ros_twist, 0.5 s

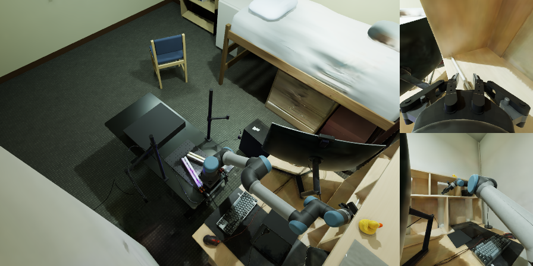R 869 205 530, 38 70 -60, 88 -47 1, 37. Camera 489 -639 1871, -38 40 -83, 73 69 0

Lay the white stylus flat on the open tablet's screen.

twist: {linear: {x: 0.004, y: 0.005, z: -0.012}, angular: {x: 0.00, y: 0.00, z: 0.00}}
gripper: {position: 0.039}
